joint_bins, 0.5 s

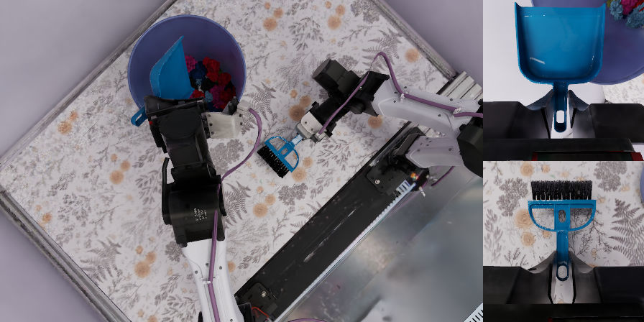R joints 8 86 41 -31 -53 -72, 237 -153 51, 3 81 -58, 100 -3 1, 18. L joints -34 113 129 -54 -10 92, 475 62 344, 75 -29 -60, -48 37 -79, 21. Camera 271 37 970, 3 -3 -100, -70 -72 0

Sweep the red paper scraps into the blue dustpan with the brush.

128 128 128 128 128 128 0 155 108 129 115 158 120 0
